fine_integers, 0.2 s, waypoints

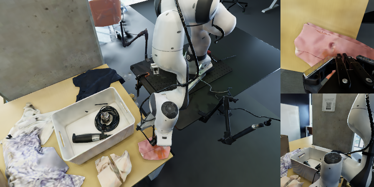R 450 299 37, 6 1 -100, -96 -26 -6, 8. Camera 669 495 868, -28 -53 -80, -88 47 0
45044,29924,3685,-24571,18844,-686,790

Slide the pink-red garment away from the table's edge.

48117,30522,4202,-25271,18038,-524,0
